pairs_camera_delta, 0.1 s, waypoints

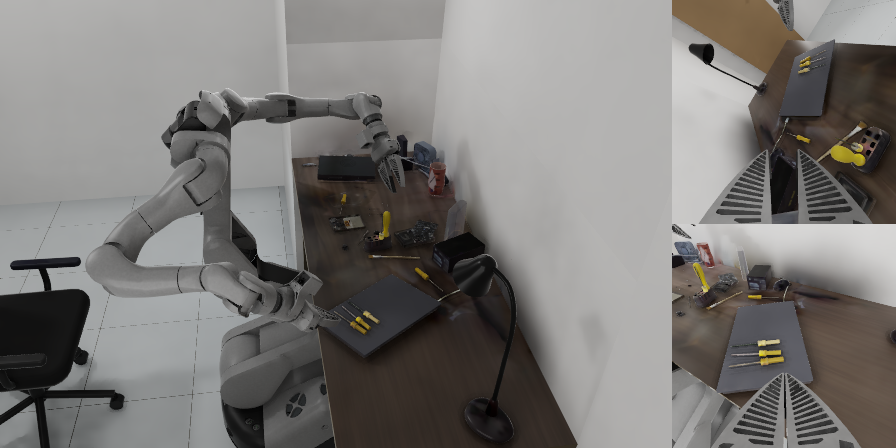R -1 254 1572, 60 31 74, 59 45 -67, 0. L 201 -125 1962, 28 88 -37, -59 47 66, 32. Camera 1239, 0 -83 -56

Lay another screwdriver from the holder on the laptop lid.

R: position x=+0 y=+0 z=+0 rotation rx=+0.3 ry=-0.4 rz=-0.2 | L: position x=-7 y=+11 z=+27 rotation rx=-10.4 ry=-17.1 rz=+7.8 grip=+1
